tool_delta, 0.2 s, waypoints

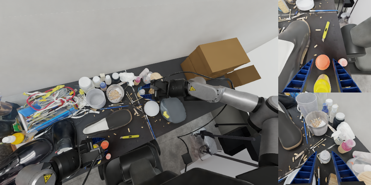R 157 654 194, -73 68 7, 10 0 99, 41. L -45 688 -93, 66 71 23, 33 0 -94, 53. Camera 735, 19 94 27, 98 -20 0

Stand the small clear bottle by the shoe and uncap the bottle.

R500501503500500500466 L500500500500500500501
